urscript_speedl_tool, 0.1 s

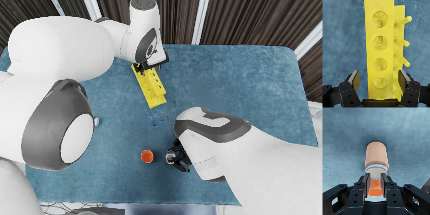R 25 770 141, -58 82 0, 0 0 -100, 19. L -55 753 488, 0 100 0, -92 0 -39, 60. Camera 849, -1 92 39, 100 2 0

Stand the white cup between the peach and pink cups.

speedl(in_tool([-0.005, 0.007, -0.012, 0.00, 0.00, 0.00]), a=5) # right
rq_move(198) # right
speedl(in_tool([0.000, 0.000, 0.000, 0.00, 0.00, 0.00]), a=5) # left
rq_move(75) # left
